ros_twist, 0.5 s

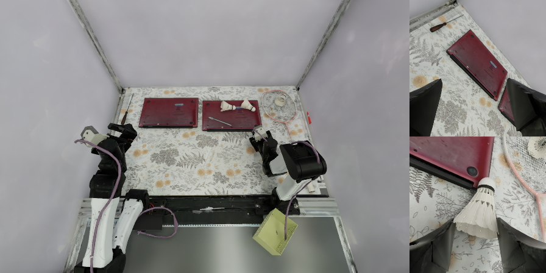R 349 -281 46, 94 4 -33, 19 -88 44, 53. L 220 344 314, 90 38 -22, 43 -66 61, 87. Camera -185 6 982, 50 2 -86, 0 -100 -2

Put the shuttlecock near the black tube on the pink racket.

right_twist: {linear: {x: -0.001, y: 0.000, z: 0.015}, angular: {x: 0.00, y: 0.00, z: 0.00}}
right_gripper: {position: 0.047}
left_twist: {linear: {x: 0.000, y: 0.000, z: 0.000}, angular: {x: 0.00, y: 0.00, z: 0.00}}
left_gripper: {position: 0.087}
